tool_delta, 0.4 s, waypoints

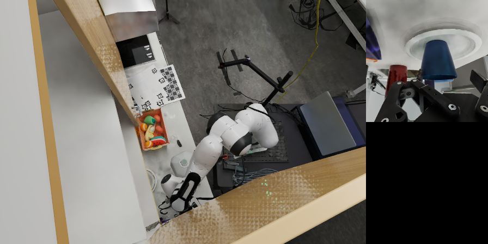R 56 1396 -125, 43 61 -66, 85 -3 52, 87. Camera 1474, 0 94 33, 100 0 0

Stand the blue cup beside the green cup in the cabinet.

R499484526504499498501
